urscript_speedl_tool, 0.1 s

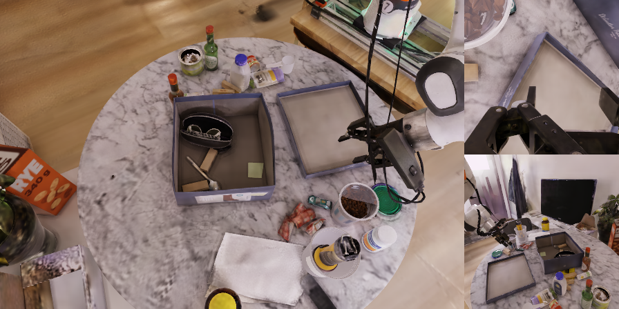R 316 719 383, -54 82 17, -59 -52 62, 70. Camera 857, 0 89 46, 100 0 0

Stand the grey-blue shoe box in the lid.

speedl(in_tool([0.111, 0.050, 0.037, 0.10, -0.04, 0.32]), a=5)
rq_move(53)
